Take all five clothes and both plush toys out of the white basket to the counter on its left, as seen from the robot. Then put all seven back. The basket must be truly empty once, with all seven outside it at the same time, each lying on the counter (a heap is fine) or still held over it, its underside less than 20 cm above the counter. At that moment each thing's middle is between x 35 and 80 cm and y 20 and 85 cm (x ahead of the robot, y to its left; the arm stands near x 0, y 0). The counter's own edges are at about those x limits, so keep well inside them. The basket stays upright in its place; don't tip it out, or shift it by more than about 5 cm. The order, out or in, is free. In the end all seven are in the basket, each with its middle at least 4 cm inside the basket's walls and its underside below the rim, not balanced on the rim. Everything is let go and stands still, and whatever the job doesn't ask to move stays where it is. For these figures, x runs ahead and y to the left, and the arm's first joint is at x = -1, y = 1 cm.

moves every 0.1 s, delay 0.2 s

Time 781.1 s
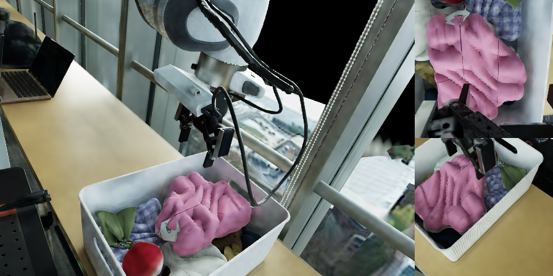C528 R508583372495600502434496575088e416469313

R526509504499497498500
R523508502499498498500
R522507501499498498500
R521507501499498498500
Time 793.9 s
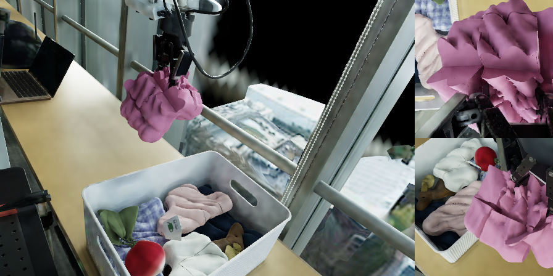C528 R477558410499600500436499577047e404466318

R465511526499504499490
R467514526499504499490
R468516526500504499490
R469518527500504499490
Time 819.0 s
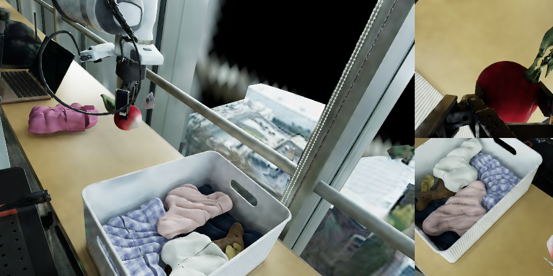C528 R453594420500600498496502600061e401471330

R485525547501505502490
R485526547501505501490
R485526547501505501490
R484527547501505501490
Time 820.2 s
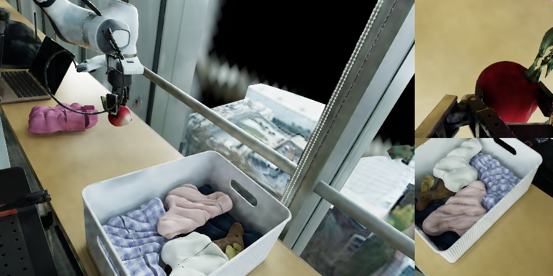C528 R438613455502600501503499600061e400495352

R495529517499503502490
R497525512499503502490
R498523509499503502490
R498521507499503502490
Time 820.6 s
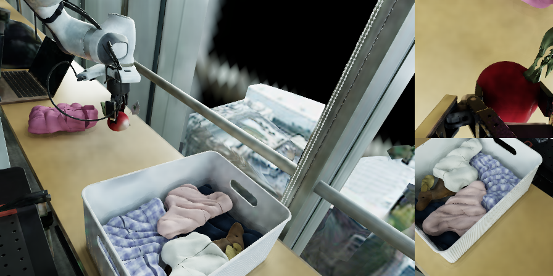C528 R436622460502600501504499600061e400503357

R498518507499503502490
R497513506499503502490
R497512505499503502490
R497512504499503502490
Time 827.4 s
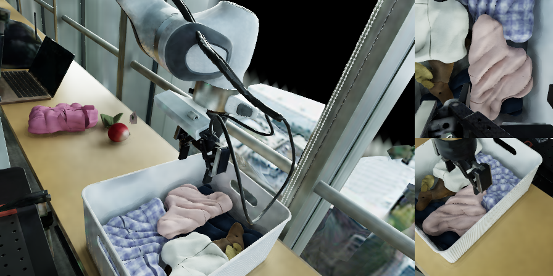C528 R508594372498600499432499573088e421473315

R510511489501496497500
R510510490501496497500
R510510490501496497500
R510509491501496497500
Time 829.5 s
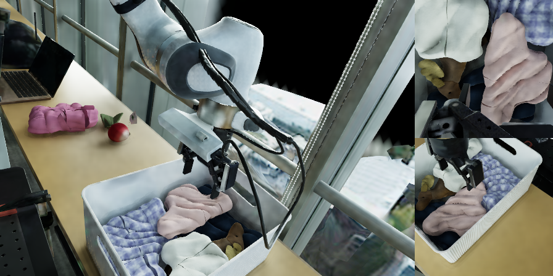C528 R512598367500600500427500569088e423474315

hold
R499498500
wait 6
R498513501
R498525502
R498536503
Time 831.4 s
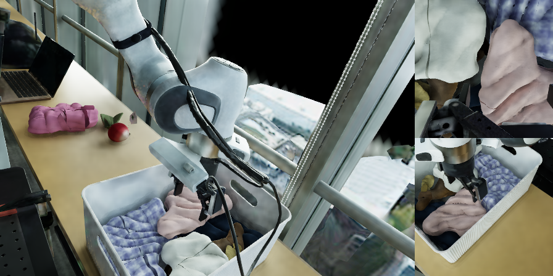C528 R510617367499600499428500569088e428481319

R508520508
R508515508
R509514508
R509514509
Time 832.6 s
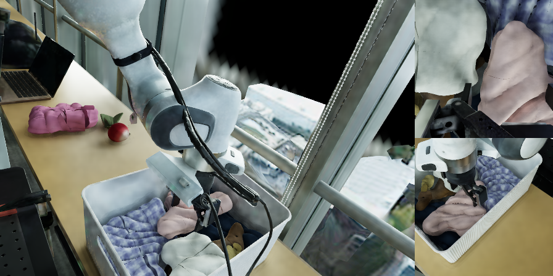C528 R509624366499600499428500569074e431485321

R508509508501500499460
R507508508501500500460
R506506507501501500460
R504505505501501500460
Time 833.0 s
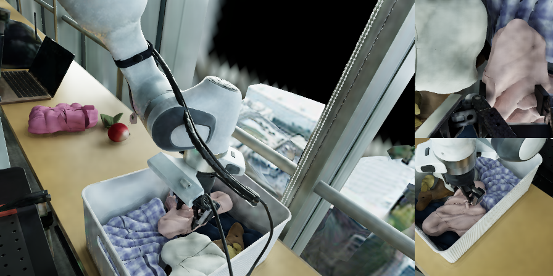C528 R511625367500600499428500569054e431486321

R502504502501501500460
R501502501
hold
hold
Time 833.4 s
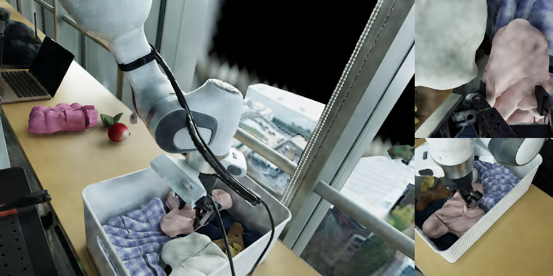C528 R512626368500600499428500569054e432487322

hold
hold
hold
hold
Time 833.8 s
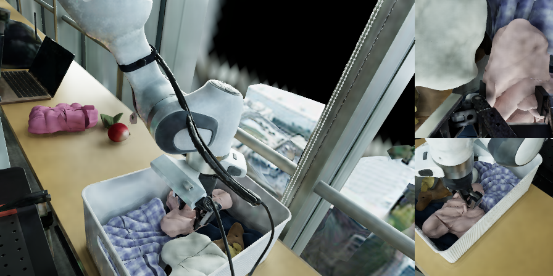C528 R512626368500600500428500569054e432487322

hold
hold
hold
hold
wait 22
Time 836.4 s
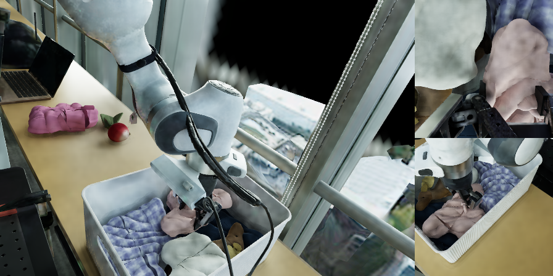C528 R512626369500600500428500570054e433487322

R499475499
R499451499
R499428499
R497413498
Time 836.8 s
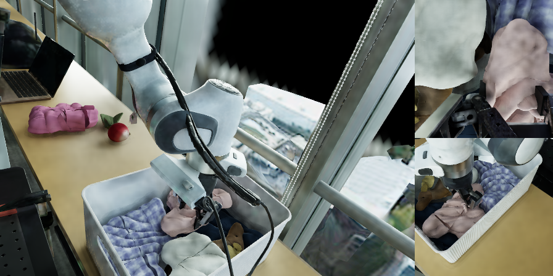C528 R512623369501600501428500570054e431484320

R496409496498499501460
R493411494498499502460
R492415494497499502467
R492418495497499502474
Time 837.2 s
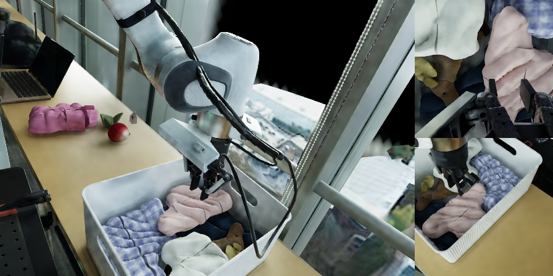C528 R513598370501600503428499570026e423475315

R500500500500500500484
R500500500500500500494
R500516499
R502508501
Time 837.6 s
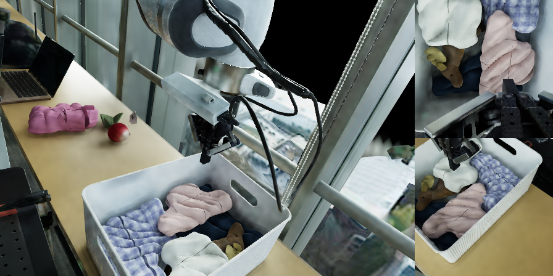C528 R511583370501600504428498570000e417469311

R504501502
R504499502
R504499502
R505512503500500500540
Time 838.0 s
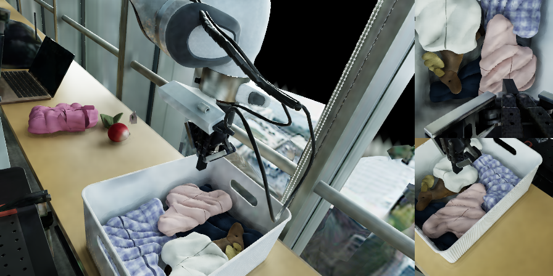C528 R511586370500600503428498570000e418470311

R505525503499500500540
R505537503498500500540
R505545503498500501540
R505548503497501501540
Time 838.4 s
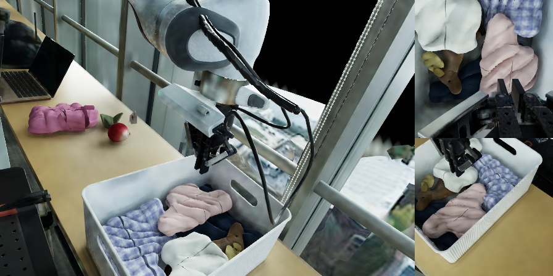C528 R511589370500600503428498570022e419471313

R506547503497501500540
R507545503498501500540
R508544503498500500538
R508543503498500499529
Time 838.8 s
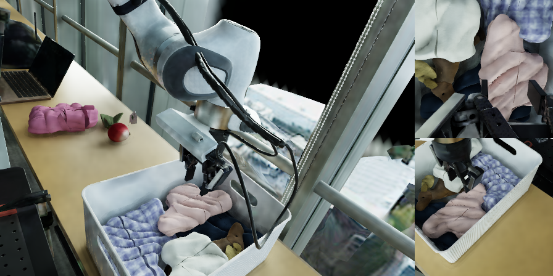C528 R511603370499600501429498570059e424476316

R509541503499500499519
R508531504499500499510
R508527504
R508522504
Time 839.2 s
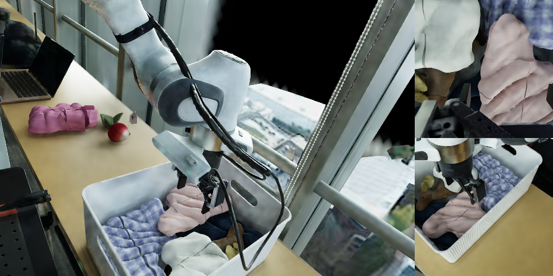C528 R511615370499600501428499570088e428481319

R508520504
R507519504
R507517504
R507512504
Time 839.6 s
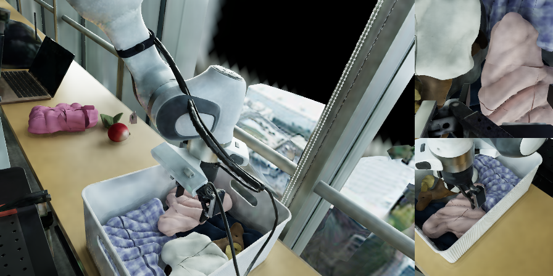C528 R511621370500600501428499570088e430484321

R507511504
R506511504
R506512504
R506511504
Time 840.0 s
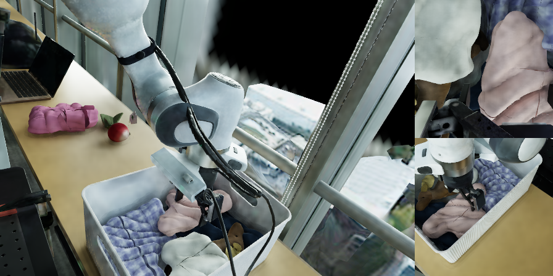C528 R511623370500600500428499570088e431486321

R506510504
R505510504
R505509504499500500460
R505509504499500500460
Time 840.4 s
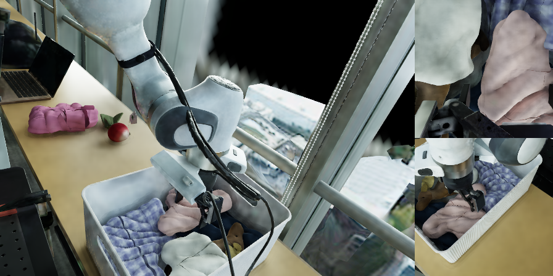C528 R511624370500600500428500570088e432486322

R505509503499500500460
R504508503499500500460
R505507503499500500460
R505506504500500500460
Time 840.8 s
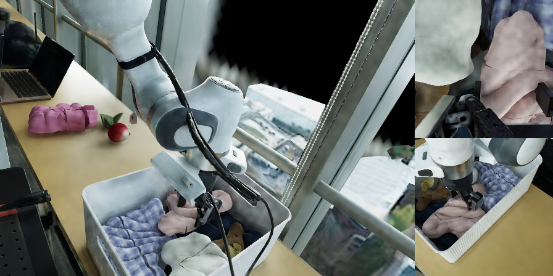C528 R511625370500600500428500570056e432487322

R505505503500500500460
R504504503500500500460
R503503502
R502502501
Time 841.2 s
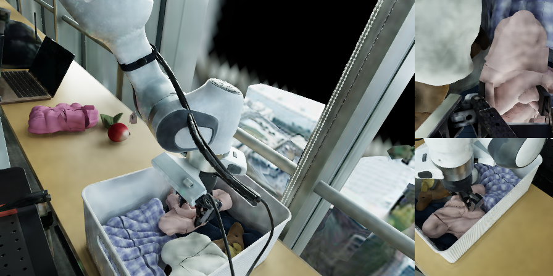C528 R512626370500600500428500570055e433488322

R501502501
hold
hold
hold
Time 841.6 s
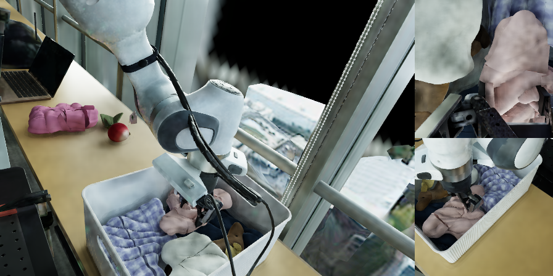C528 R513626371500600500428500570055e433488322

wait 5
R500481500
R500460500
R499440500
R496425498
R494417495
R491416492
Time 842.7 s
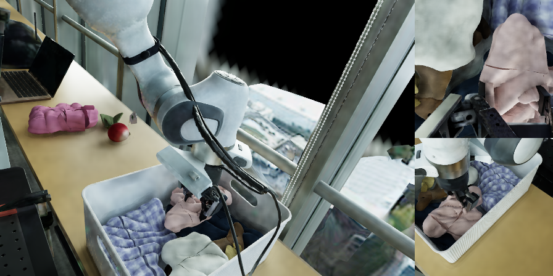C528 R515617373501600501428500570055e430484321

R490419491
R489421490
R488423492
R487424493497500501490
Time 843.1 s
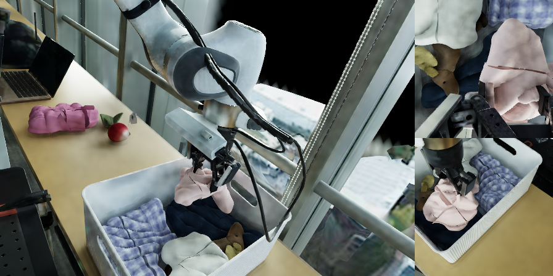C528 R515594374501600502428499570055e423476316

R482432501497500501490
R478440508497499501490
R481460504497499501490
R486476498497499501490
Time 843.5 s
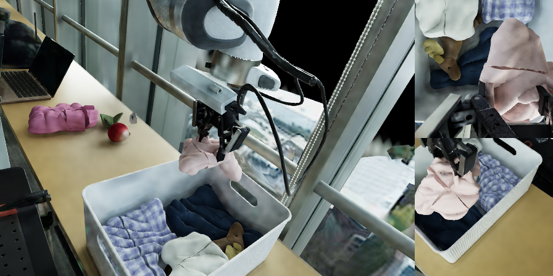C528 R513575377500600503428498570055e418470313

R491488491496500501490
R494493487496500501490
R495493487496500501490
R495493488497500501490
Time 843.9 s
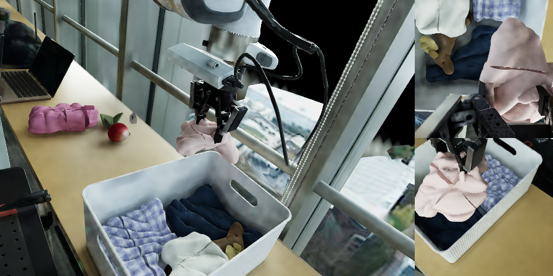C528 R510571379500600503428498569055e415469313

R496493490
R497493492
R497495495
R498498497
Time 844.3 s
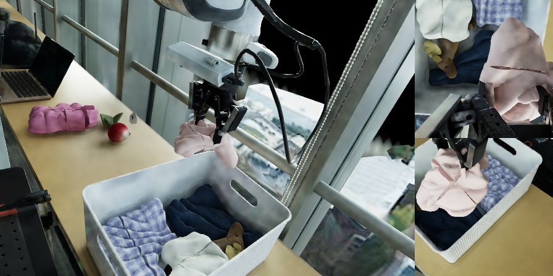C528 R510570377500600500428500569055e415468313

R498500498
R498502499
R498503500
R498502500
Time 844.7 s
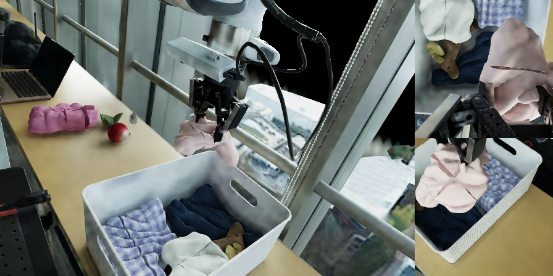C528 R510569376500600500428500570055e414468312

hold
hold
hold
hold
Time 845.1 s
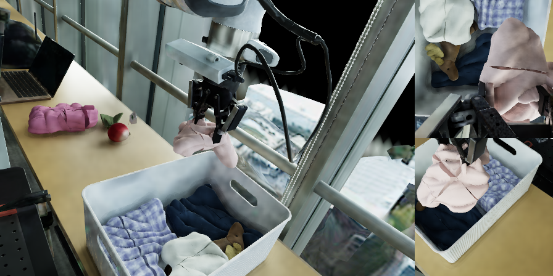C528 R509569376499600500428500570055e414468312

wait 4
R494498512
R486496524500498499490
R480494535
R476494540
R476495541500498499490
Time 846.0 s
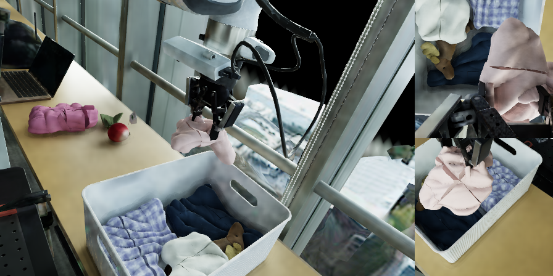C528 R506568381499600500427499569055e413468312

R477497540
R478498539499498499490
R480499539
R481500540499498499490
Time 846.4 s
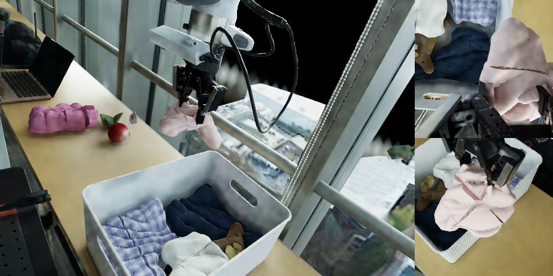C528 R496567392499600501426499567055e411467315

R482501542
R483505542499498500490
R484509543
R485517542499498500490
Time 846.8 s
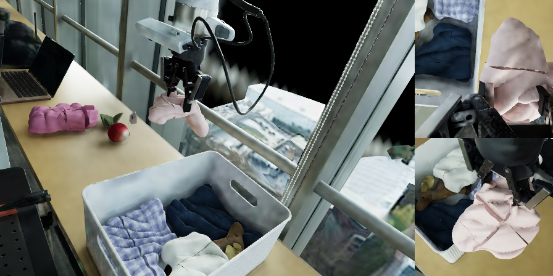C528 R488567403500600501424499565055e409468317

R487523541
R489531539
R492536537
R494540534499499499490
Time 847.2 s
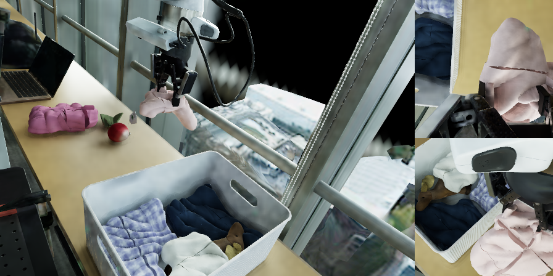C528 R480571412499600501423499564055e409470322

R496542532
R496543530
R496544529
R496544529500499499490
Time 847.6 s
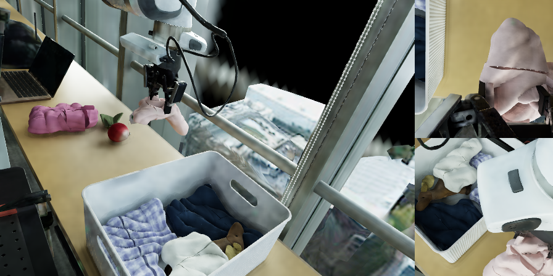C528 R476582419499600501422499563055e411474327

R496545529
R497545528
R497546527
R498547526499499499490
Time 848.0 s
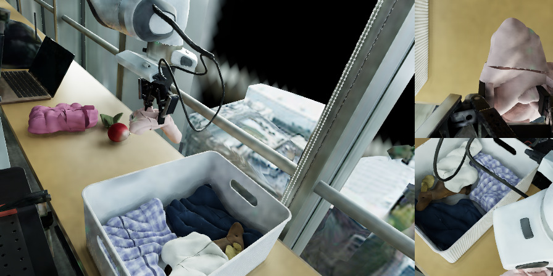C528 R472594425499600501422499562055e413479332

R499549524
R501550522
R502551520
R504552517
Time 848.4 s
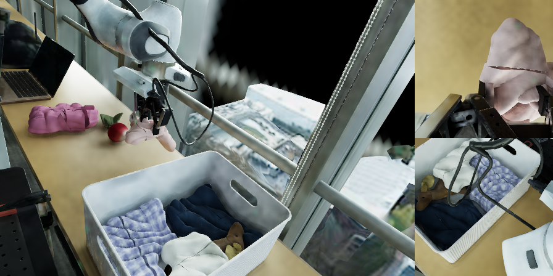C528 R469607429499600501421499561055e415486338

R505549514
R507539512
R507534510
R507529510
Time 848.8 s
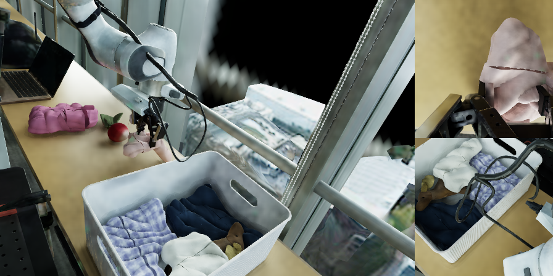C528 R468620431499600501421498561055e417492342

R507527509
R507525509
R507523508
R507518508
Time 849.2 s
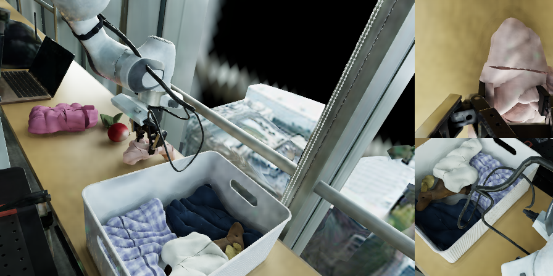C528 R468626432498600501421498561055e419496344

R507517507
R506516507
R506517506
R506519506
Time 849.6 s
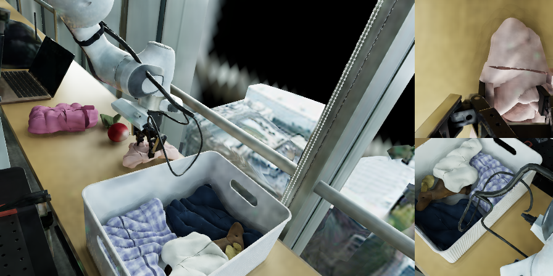C528 R468629432498600501421498561055e420498345

R506517506
R507515506499500497533
R507512506499500497533
R507510506499500497533
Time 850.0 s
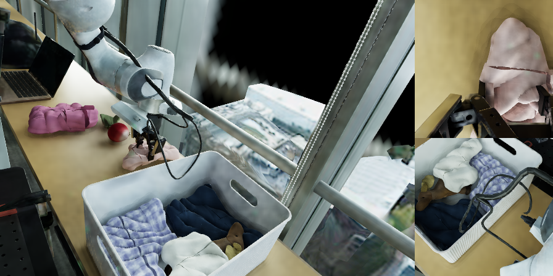C528 R468631432498600501421498561055e420500346

R506509506498500498525
R506509505498500498515
R504509504498499498507
R503508502
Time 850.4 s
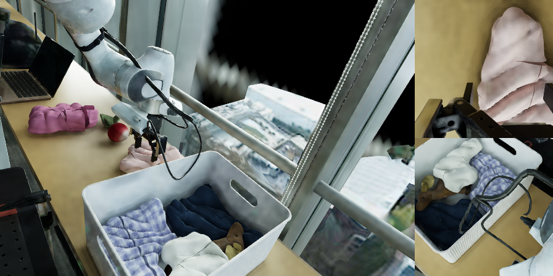C528 R469632433499600502421498562088e420501346

R502504500
hold
R501498498
R500497497
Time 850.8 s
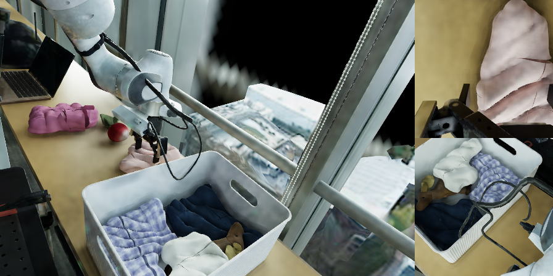C528 R470634434501600501421500561088e419503348

R498498497
R498498497
R498499498
R498498498
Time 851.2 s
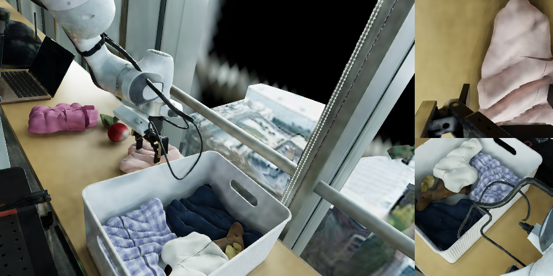C528 R470634434501600500421501561088e419503348

R498498499
R499498499
R499498499
R499498499
